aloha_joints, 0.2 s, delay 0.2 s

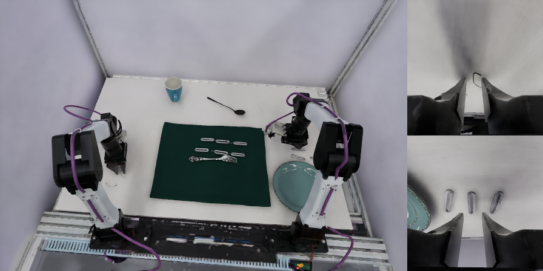R joints -5 118 87 -59 0 -90, 382 -371 44, 1 0 -100, 100 -7 1, 29. L joints 11 105 61 -47 -1 4, 262 360 13, -2 0 -100, 12 -99 0, 24. Camera -162 28 930, 55 0 -84, 1 -100 1
[0.194, 1.827, 1.064, -0.818, -0.013, 0.068, 0.28, -0.092, 2.053, 1.520, -1.028, 0.007, -1.574, 0.34]

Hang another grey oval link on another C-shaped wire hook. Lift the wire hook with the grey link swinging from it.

[0.194, 1.827, 1.064, -0.818, -0.013, 0.068, 0.28, -0.111, 2.082, 1.500, -1.015, 0.008, -1.639, 0.34]
